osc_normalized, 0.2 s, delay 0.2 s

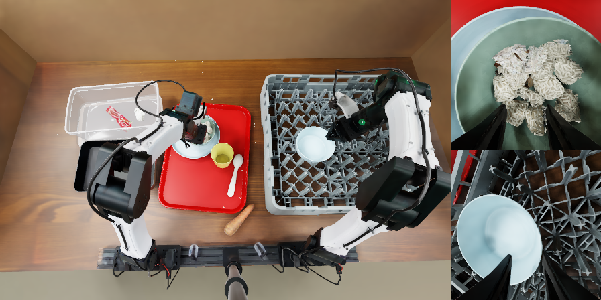R 337 -327 169, 7 35 -94, 48 -83 -27, 33. L 405 111 45, 28 -8 -96, -30 -96 0, 41. Camera 34 8 862, 35 -1 -94, -3 -100 0

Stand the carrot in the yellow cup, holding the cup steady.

[-0.158, 0.191, 0.019, -0.064, 0.030, 0.294, 0.19, -0.127, 0.003, 0.087, -0.217, -0.166, -0.140, -0.22]
